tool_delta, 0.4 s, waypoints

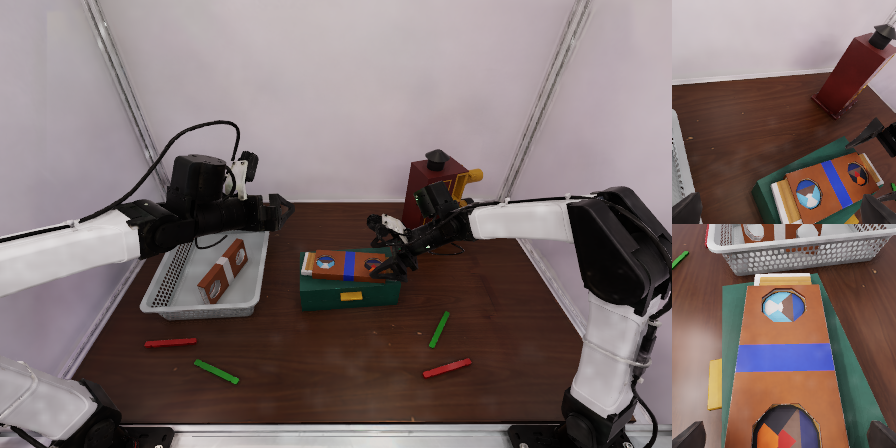R 93 537 528, -81 58 8, 10 0 100, 94. L -134 393 531, 52 42 75, 86 -29 -43, 94. Camera 659, 0 63 77, 100 0 0

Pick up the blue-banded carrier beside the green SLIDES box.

R489501509499501498500 L500500500500500500500
